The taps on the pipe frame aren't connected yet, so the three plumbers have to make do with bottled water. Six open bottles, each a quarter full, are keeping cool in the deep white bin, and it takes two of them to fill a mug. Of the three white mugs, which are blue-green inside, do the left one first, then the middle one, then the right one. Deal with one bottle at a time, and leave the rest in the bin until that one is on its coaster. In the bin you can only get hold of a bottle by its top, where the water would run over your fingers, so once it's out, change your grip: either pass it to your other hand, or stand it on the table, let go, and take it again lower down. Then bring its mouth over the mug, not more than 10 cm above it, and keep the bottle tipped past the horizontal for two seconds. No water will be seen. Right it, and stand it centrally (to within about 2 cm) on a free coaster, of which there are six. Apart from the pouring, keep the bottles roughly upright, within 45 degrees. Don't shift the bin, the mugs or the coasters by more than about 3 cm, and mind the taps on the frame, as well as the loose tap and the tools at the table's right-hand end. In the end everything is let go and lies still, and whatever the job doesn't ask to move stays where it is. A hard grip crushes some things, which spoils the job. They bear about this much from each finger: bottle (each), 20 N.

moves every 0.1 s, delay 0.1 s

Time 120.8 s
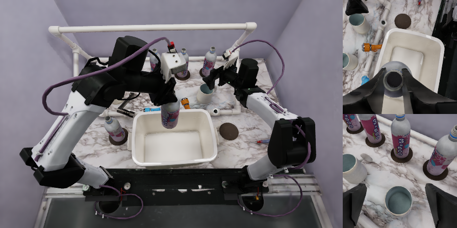C561 R547659394439522576578502562092 L505616333583550526531498405026

R466476409495465500500 L507495507502503498500
R465475409495465499500 L502494506502500498500
R463474409496464499500 L500491504503500497500
R462475410496464499500 L499488502503500496500
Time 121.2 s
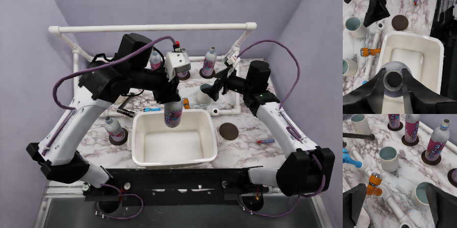C561 R539647371420521556557501582092 L508617334584550522526498404026

R463471413497466500500 L499488502503500496500
R461469420497468501500 L499488502503500496500
R459470426497471502500 L499488502503500496500
R459470442499476503500 L499488501503500497500
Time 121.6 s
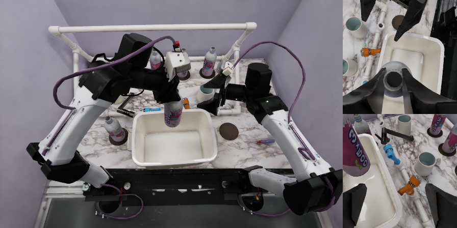C561 R527638348407521529530501596092 L508617334584550522527498404026

R460471457501482504500 L499489499503501497500
R469482470500487503500 L500490498502501497500
R477492479499490501500 L500491497502501498500
R488497491498495500500 L499491497502501498500
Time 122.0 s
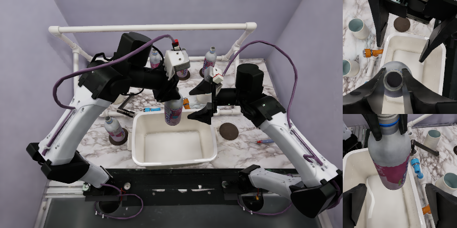C561 R514632333402518508508499600092 L507616335584549523528499404026

R493498497 L499493496
R496498500 L499496497
R496497500 L499498497
R497497500 L499499497
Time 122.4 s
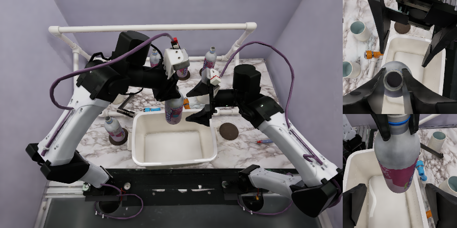C561 R513632333402518507507499600092 L508615335585548524527499404026

R497497500 L499499498
R497497500
R498498499
hold
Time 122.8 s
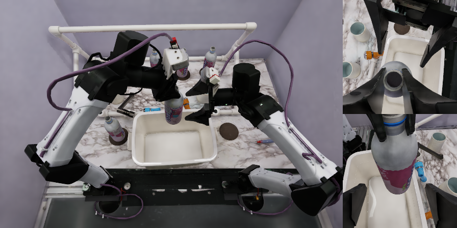C561 R513632333402518506506499600092 L507614335585547524527500404026

R500501498 L501502500
R501502499 L501502500
L501502501
L500502501
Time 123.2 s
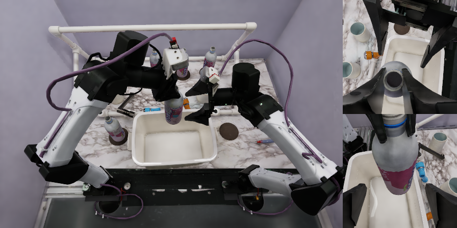C561 R512631333402518506506501600092 L507614335585547524527500404026

L500502501
L501502501
L501502501
R488494505502503501500 L500502501
R475489511504505502500 L500502501
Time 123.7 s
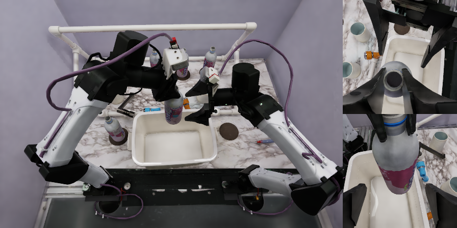C561 R512632333402519506506501600092 L507614335585547524527500404026

R463487510504504503500 L500502501
R457485511504504504500 L501502500
R466494507502502502494 L500502501
R475500503501501501494 L500502501
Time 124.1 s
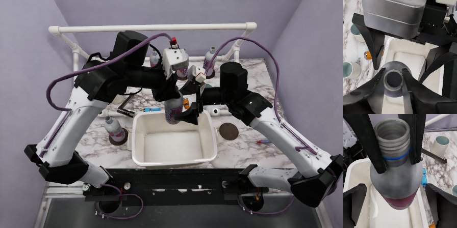C561 R502631333402519505506501600092 L507614335585547524527500404026

R487500503501501501493 L500502501
R493497503 L501502500
R496495504503501502500
R497494504503501502500 L500502501
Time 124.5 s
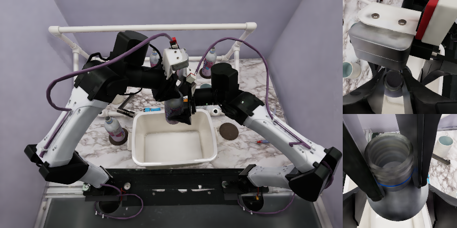C561 R498632333402521505506503600085 L507614335585547524527500404026

R497494504503501503500 L500502501
R497494503503500503500 L500502501
R497494503503500502500
R498497502 L500502501
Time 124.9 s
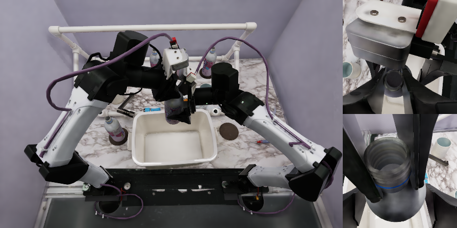C561 R498631333402519506506501600085 L507614335585547524527500404026

R499499501
hold
hold
hold
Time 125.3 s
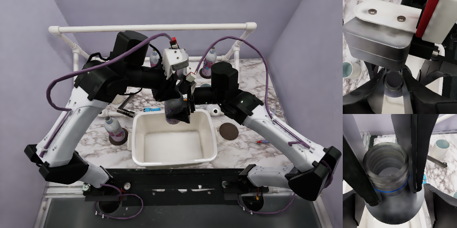C561 R497631334402519506506501600085 L507614335585547524527500404026

hold
R500500500500500500494
R500500500500500500494
R500500500500500500488
R500500500500500500488
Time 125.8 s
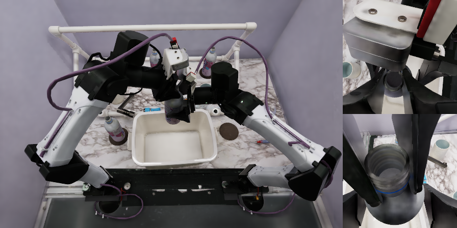C561 R497631334402519506506501600078 L507614335585547523527500404026

R500500500500500500488
R500500500500500500488
R500500500500500500488
R500500499500500500488
